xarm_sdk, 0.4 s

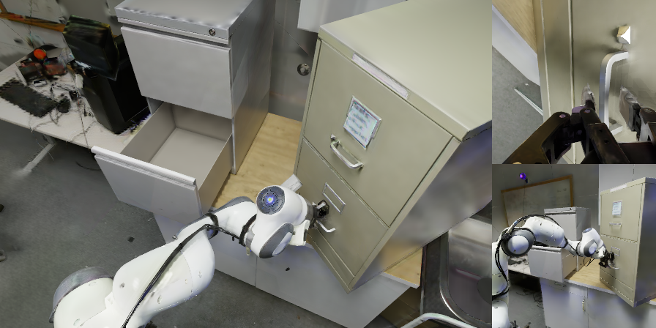R 660 -323 230, 49 -31 -81, 67 -46 58, 23. Camera 107 -351 1113, 57 29 -77, 45 -89 0
arm.set_servo_cartesian([659.6, -323.4, 230.0, 144.3, -1.2, 56.1])
arm.set_gripper_position(249)

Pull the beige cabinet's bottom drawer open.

arm.set_servo_cartesian([660.7, -328.8, 224.1, 145.2, -0.1, 56.1])
arm.set_gripper_position(254)
